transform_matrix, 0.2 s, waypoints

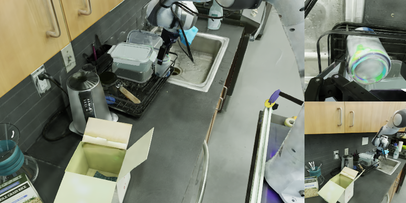R 547 -407 132, 20 3 -98, 1 100 3, 89. Camera 241 528 801, 26 -67 -69, -93 -36 0
matrix: -0.979 0.013 0.203 0.547 0.018 0.999 0.026 -0.407 -0.202 0.029 -0.979 0.132; gripper: 0.089

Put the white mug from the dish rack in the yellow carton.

matrix: -0.979 0.015 0.206 0.552 0.015 1.000 0.002 -0.412 -0.206 0.005 -0.979 0.116
